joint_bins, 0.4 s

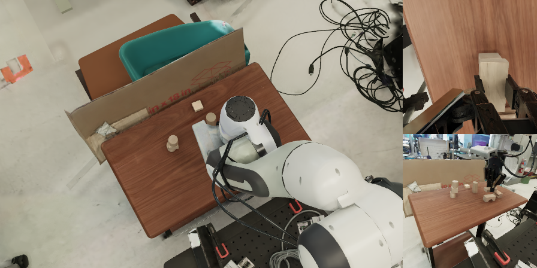R joints -7 17 5 -134 -5 151 101, 516 -13 77, 0 0 -100, 99 -14 0, 29. Camera 246 237 1331, 27 -15 -95, -47 -88 0

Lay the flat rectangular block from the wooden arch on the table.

127 128 129 128 128 128 128 1
